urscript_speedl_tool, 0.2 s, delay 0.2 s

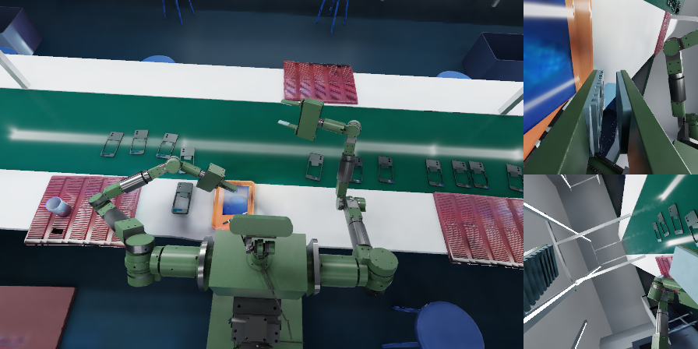R 106 862 788, -92 8 39, -7 93 -35, 86. L -102 1144 583, 86 47 -19, 48 -87 4, 10. Camera 1247, 2 87 50, 100 -2 0

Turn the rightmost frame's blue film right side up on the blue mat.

speedl(in_tool([0.000, 0.000, 0.000, 0.00, 0.00, 0.00]), a=5) # right
rq_move(0) # right
speedl(in_tool([0.000, 0.005, -0.003, 0.03, -0.01, -1.94]), a=5) # left
rq_move(235) # left
